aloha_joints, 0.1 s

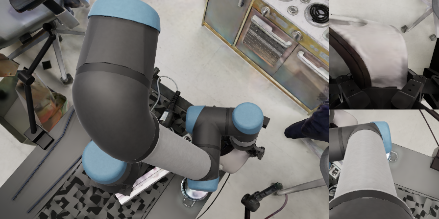R joints -172 -80 141 -161 -94 -67, 379 174 70, 17 -5 -98, 95 -26 18, 64. Camera 188 -81 1073, -8 30 -95, 96 27 0
[-2.994, -1.396, 2.469, -2.808, -1.641, -1.162, 0.75]

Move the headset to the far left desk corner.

[-2.994, -1.389, 2.471, -2.818, -1.641, -1.162, 0.29]
